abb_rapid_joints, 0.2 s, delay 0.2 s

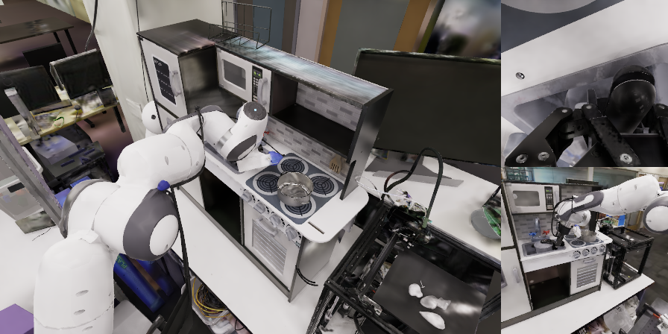R joints 19 30 -10 -86 31 131 -62, 753 199 518, 24 34 -91, -82 57 0, 44. Camera 109 -306 1237, 60 43 -68, 58 -81 0
MoveAbsJ [18.8,30.3,-10.3,-85.6,30.5,130.9,-62.3], vmax, fine, tool0;
g_MoveTo 43.8;

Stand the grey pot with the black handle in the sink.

MoveAbsJ [18.8,28.1,-10.7,-86.6,30.0,129.5,-61.9], vmax, fine, tool0;
g_MoveTo 43.1;
